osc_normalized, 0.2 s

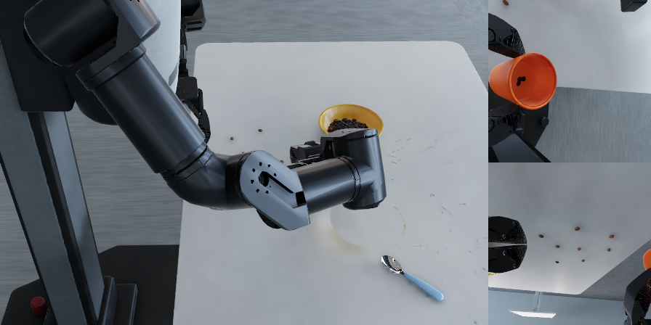R 319 97 55, -23 80 -55, -15 53 83, 0. L 82 84 78, 7 -73 -68, -100 -8 -2, 61. Camera 198 -942 943, 1 76 -66, 100 -1 0

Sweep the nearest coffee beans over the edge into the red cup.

[0.011, 0.092, -0.049, 0.000, 0.000, 0.000, 1.00, -0.057, -0.004, 0.001, -0.054, -0.007, 0.128, 0.54]
